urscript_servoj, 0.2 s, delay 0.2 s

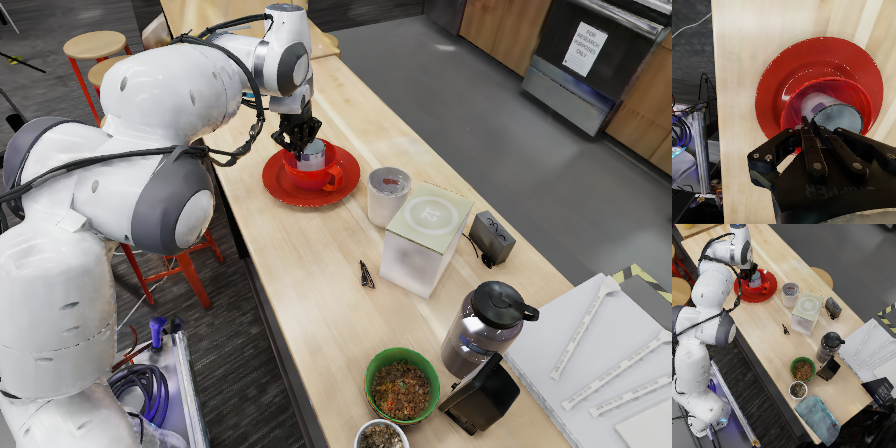R joints 21 23 24 -88 -10 109 127, 508 438 91, -1 0 -100, 99 17 -1, 6. Camera 250 -289 697, 29 60 -75, 90 -44 0
servoj([0.3631, 0.3946, 0.4270, -1.5344, -0.1832, 1.9045, 2.2190])
rq_move(238)

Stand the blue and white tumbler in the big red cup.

servoj([0.3545, 0.3807, 0.4292, -1.5630, -0.1787, 1.9222, 2.2223])
rq_move(179)
